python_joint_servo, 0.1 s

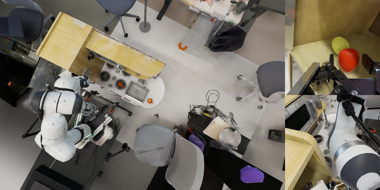R joints -6 49 37 -127 163 127 -42, 500 420 213, 66 69 -28, 75 -59 30, 59. Camera 492 -351 1275, 7 4 -100, 49 -87 0
arm.servo_j([-0.100, 0.859, 0.645, -2.223, 2.851, 2.216, -0.738])
arm.gripper.move(0.059)

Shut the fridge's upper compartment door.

arm.servo_j([-0.154, 0.783, 0.679, -2.289, 2.720, 2.282, -0.693])
